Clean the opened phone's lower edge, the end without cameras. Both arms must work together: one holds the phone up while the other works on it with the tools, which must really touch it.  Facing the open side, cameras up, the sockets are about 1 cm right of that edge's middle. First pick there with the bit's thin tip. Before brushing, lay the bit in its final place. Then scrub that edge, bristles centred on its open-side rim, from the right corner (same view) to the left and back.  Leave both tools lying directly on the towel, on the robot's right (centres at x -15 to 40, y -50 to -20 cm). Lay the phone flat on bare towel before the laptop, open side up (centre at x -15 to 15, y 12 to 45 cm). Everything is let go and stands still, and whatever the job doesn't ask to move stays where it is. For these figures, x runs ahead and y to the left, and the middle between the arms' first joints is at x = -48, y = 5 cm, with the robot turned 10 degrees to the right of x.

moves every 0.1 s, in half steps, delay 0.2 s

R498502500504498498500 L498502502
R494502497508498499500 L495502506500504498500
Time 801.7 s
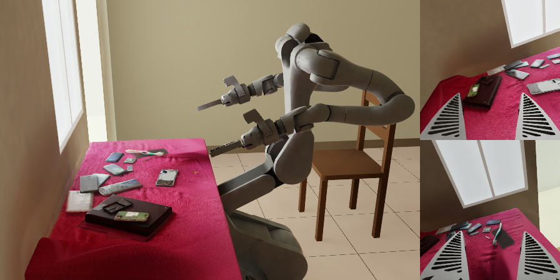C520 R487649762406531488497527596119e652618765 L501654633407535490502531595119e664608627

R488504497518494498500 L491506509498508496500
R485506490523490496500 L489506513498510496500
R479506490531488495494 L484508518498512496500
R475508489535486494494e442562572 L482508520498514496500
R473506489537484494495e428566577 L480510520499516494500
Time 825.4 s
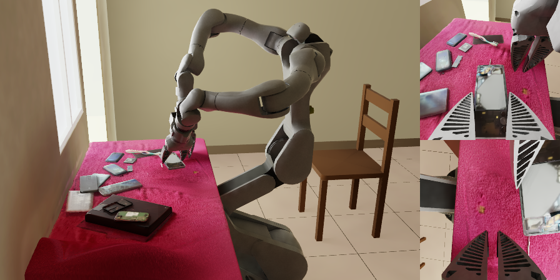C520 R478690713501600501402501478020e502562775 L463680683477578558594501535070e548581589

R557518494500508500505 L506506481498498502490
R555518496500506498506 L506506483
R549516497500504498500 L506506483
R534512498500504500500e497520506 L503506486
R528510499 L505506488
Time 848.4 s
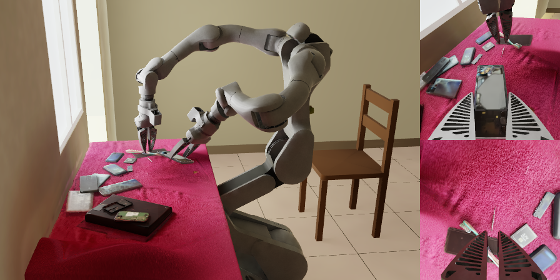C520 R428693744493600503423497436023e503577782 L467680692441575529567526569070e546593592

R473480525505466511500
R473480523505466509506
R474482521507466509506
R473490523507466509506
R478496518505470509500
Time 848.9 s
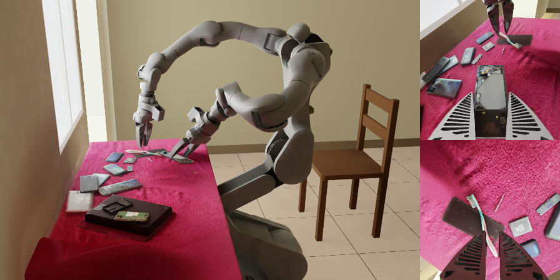C520 R422690751483598506448496415029e504573785 L467680692441575529567526569070e546593592

R485498510503480506500
R489502505504484504500
R491506505504486502500
R494508503504488502500
R496510504504490502500
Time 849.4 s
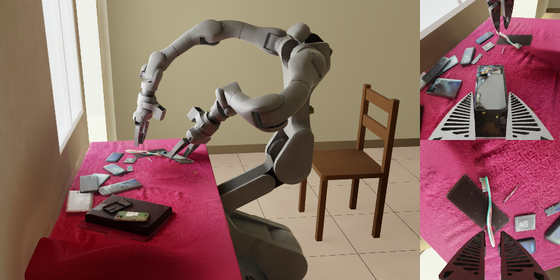C520 R418690755477597506466498406032e504572786 L467680692441575529567526569070e546593592

R496510502502490502500e501510506
R496510500502490502500e501510506
R498510498500490502500
R500508496500492500500
R502504500
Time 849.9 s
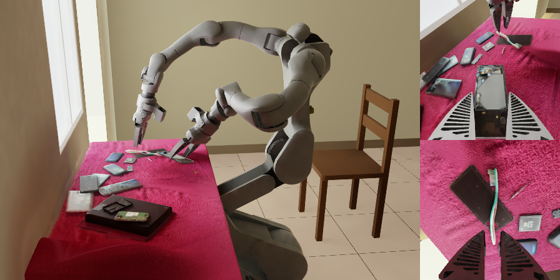C520 R416692757474596507475500403032e504573787 L467680692441575529567526569070e546593592

hold
R500502496
R500502496
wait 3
R500508498
R502516498
R502522500500500502496
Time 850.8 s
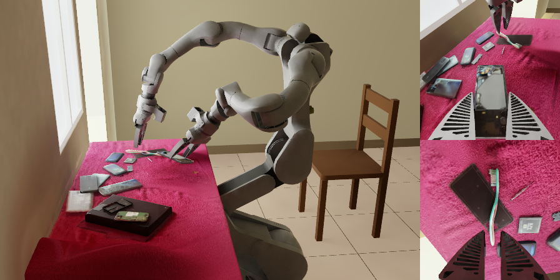C520 R416693757474596506476500403032e504574787 L467680692441575529567526569070e546593592

R502522502
R504520502
R502516502
R500510502
R498508502
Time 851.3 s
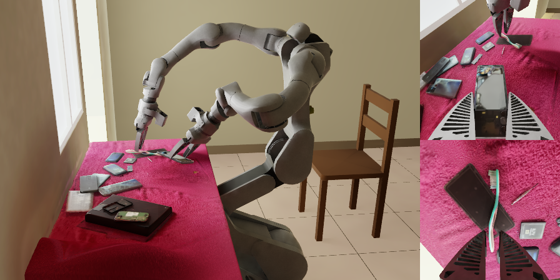C520 R417698756474596506477500403028e504576787 L467680692441575529567526569070e546593592

R498510502
R500512502
R498508502
R498504500
R498504500
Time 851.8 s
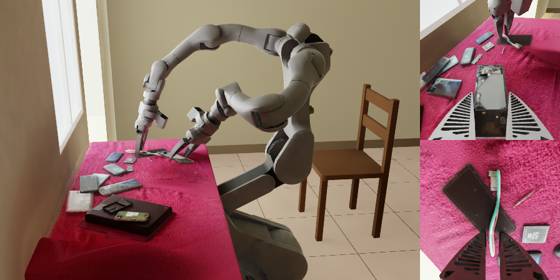C520 R418700757474596506476500403028e504577786 L467680692441575529567526569070e546593592

hold
hold
R496498502500502500473
R496498502500502500473
R502500498500500500492
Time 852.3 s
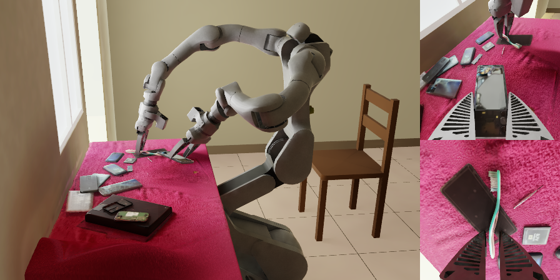C520 R417701757473596506476500403009e504578786 L467680692441575529567526569070e546593592

R502500496500500500492
R502500498500500500492
hold
hold
hold
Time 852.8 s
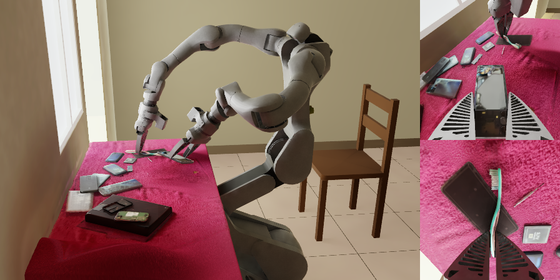C520 R417701757473596507476500403009e504577786 L467680692441575529567526569070e546593592

hold
R504490500
R506480501
R506466505498506500492
R508458505498512500492
R506464505496524500492
R502474502492532499492
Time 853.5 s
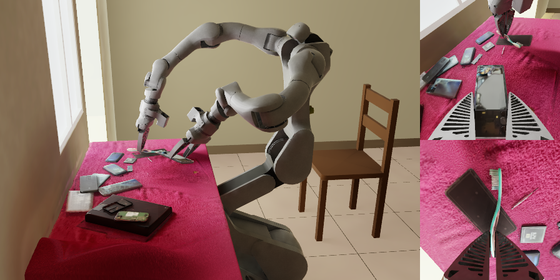C520 R420696756475596507473499404009e505574788 L467680692441575529567526569070e546593592

R502482500490534499492
R504486500490536499492
R506488499492538499492
R508490497492538499492
R511490493492538499492
